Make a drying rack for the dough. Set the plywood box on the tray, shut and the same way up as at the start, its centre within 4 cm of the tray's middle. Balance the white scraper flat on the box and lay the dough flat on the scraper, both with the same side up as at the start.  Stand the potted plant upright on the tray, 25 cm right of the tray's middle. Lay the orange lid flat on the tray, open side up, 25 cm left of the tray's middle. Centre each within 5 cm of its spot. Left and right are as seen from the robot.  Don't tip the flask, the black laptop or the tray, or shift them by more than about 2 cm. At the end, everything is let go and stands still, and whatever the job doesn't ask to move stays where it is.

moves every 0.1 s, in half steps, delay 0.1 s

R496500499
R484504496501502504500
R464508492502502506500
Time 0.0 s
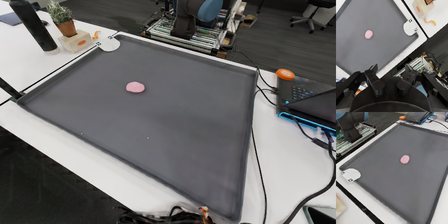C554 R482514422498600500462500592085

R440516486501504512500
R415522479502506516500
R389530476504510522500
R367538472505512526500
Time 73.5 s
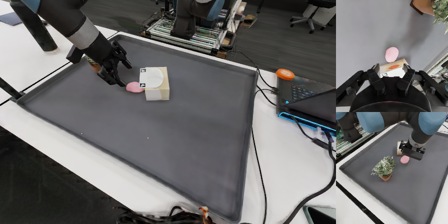C554 R462580353543589516512476596075

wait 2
R500504500498500501500
R501514502494498508500
R501528504490494515500
R502542508484492523500
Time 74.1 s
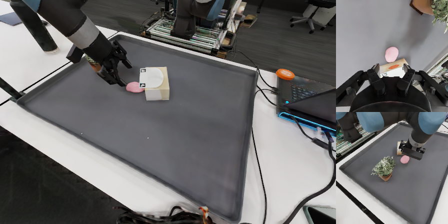C554 R462581353542589516512477597075

R503550512478490531500
R506554515476488538500
R509550518472488541500
R510544522474488541500
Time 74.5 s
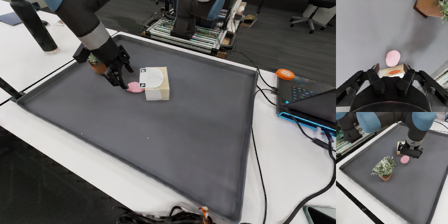C554 R463586354531595510510486598075

R510534522477490536500
R509524518483494528500
R508516514488496518500
R505510509493498510500
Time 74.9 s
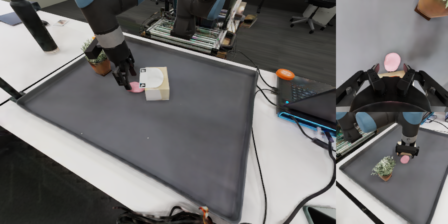C554 R464590356517599502508496600075

R504506505495498506500
R501504504
hold
hold
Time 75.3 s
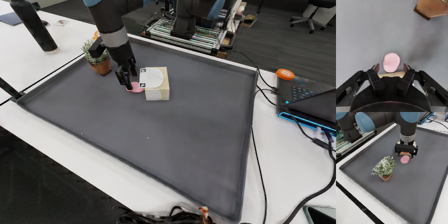C554 R464591357512599500507500600075

hold
hold
hold
hold
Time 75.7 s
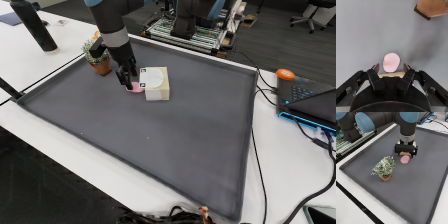C554 R464591358512599499507500600075

hold
R501510498
R503528497
R505538496
R506538498
R506530498
R504520501
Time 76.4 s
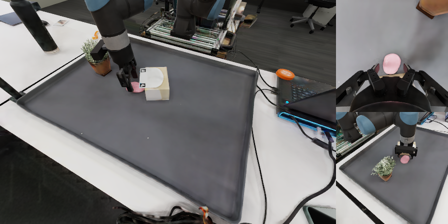C554 R464594357512599499507500600075

R504514501
R504510501
R504508501
R504508501
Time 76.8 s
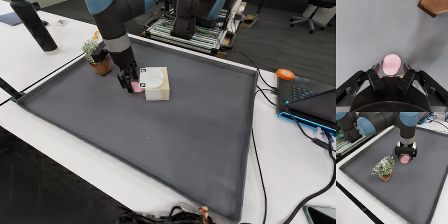C554 R465595357512599499507500600075

R502506499
R502502499
hold
hold
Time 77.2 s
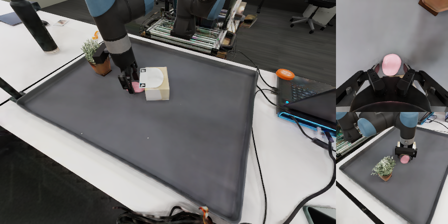C554 R465596357512599499507500600075

hold
hold
R500498500500500500469
R500498500500500500469
R499498498500500500469
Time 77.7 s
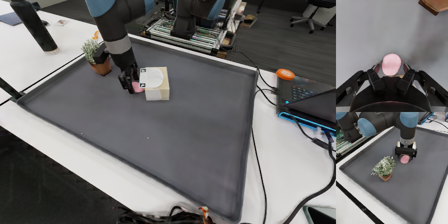C554 R465597357512599499507500600075

hold
R498498499500500500480
R498498499500500500490
R498500501500500500490
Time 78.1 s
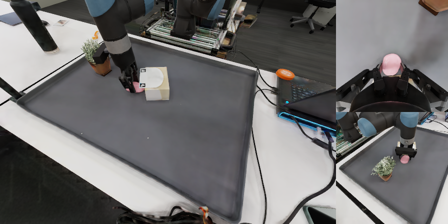C554 R465596357512599499507500600054

R500500500500500500490
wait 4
R496492501
R494484500
R485476500
R477468498
R470464498
R472468498
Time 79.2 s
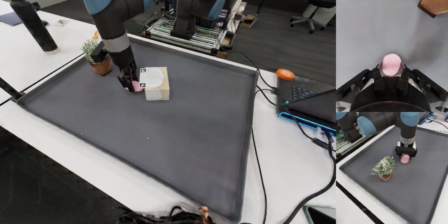C554 R464594357513599500506499600054

R473464499
R475460499
R475456501
R475452501
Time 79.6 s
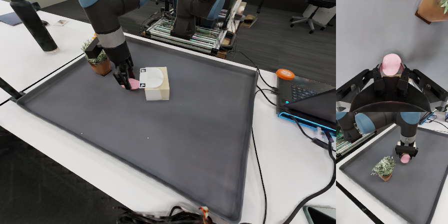C554 R462591357513599500506499600054

R477454500
R484452501
R490450501
R494448502
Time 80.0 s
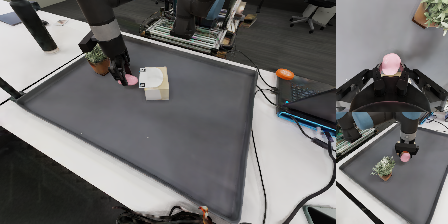C554 R460586357513599500506499600054

R497446503
R499446502
R499452502
R499464502
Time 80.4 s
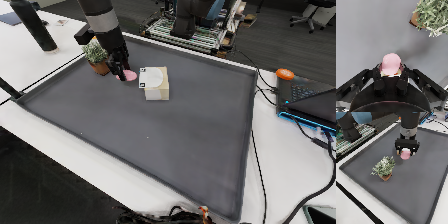C554 R460580357513599500506500600054

R498476501
R498484501
R496490501
R496492501
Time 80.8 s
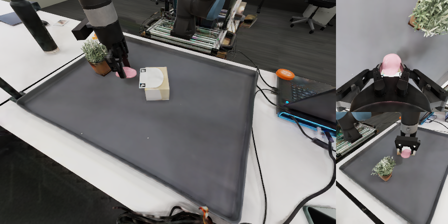C554 R460577357513599500506500600054

R496494501
R496494501
R498496501
hold
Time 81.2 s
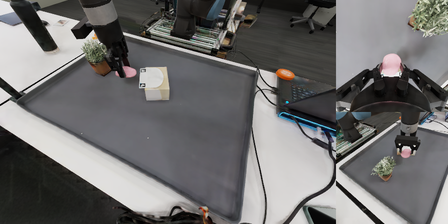C554 R460576357512599500506500600054

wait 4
R502502499500502500490
R506502500500508500490
R514502498501516502490
R526504497501528502490
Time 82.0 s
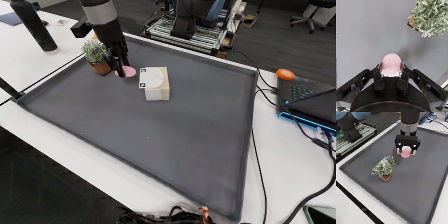C554 R460576357512599499507500600054

R538504495501538502490
R548506494501548502490
R559506496501556502490
R565506496501564502490
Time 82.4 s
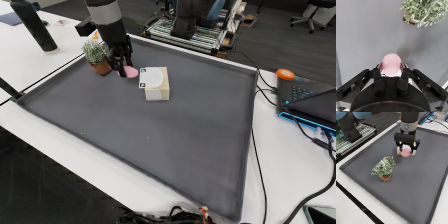C554 R463576357511599498523500597054

R572506496501570502490
R576508497500574500490
R578508496498574501490
R577508499498574499490
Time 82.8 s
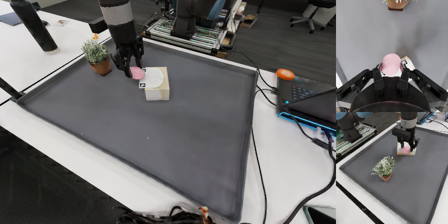C554 R469577356509599496546500589054

R575506499498572499490
R571506500498568499490
R565506502498562499490
R559506502497552497490
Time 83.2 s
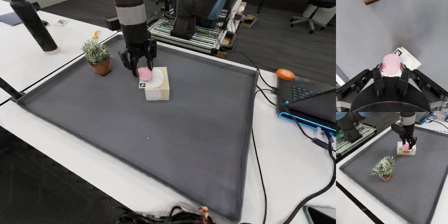C554 R478578356507599492573500568054

R549504503497542497490
R538504502499530498490
R527502501499520498490
R521502500499510498490
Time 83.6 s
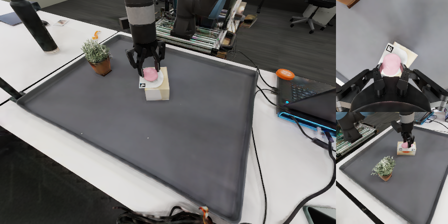C554 R483578357506599490585500552054

R515502500
R511502501
R510502499
R508502500
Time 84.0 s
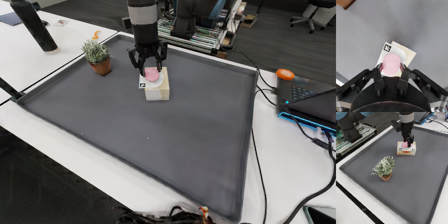C554 R484578357506599489587500549054

R508502500
R506502500
R504502499
hold
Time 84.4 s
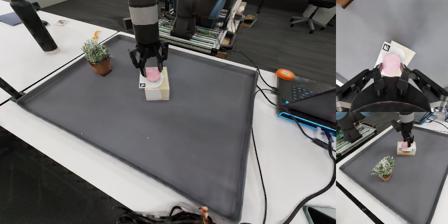C554 R485578357506599489587500549054

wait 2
R498504501
R498512501
R498516501
R498516501
R498514501
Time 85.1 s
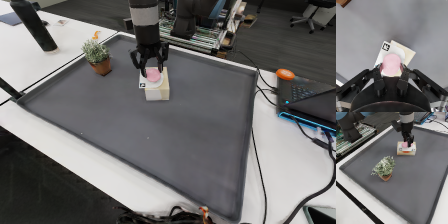C554 R485579356506599489587500550054

R499510502
R499508502
R499506502
hold
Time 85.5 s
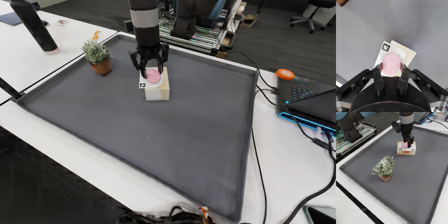C554 R485580356506599489587500550054

hold
hold
hold
R498498501500500500518
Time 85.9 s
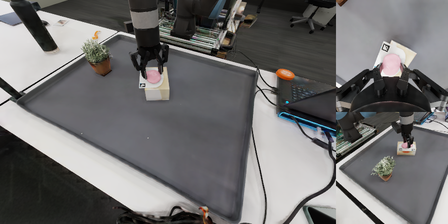C554 R485580357506599489587500550054

R498498501500500500518
R500498500500500500518
R500498500500500500518
R500498500500500500512
